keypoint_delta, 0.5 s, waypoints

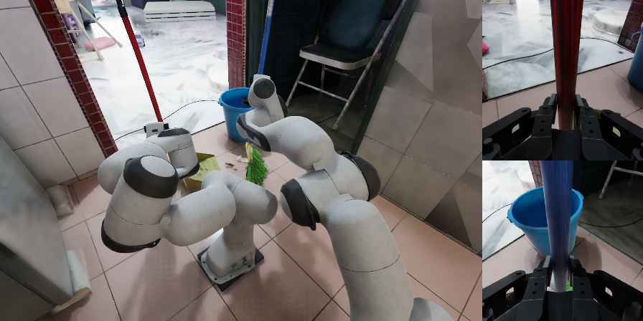R 68 521 996, -2 60 80, 99 11 -6, 20. L -345 636 890, -15 46 88, 98 -3 19, 22. Camera 917, 0 65 76, 100 0 0

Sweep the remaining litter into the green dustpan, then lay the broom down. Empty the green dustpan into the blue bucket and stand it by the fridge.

R434498485458496487418497498 L500498501478502496521501504
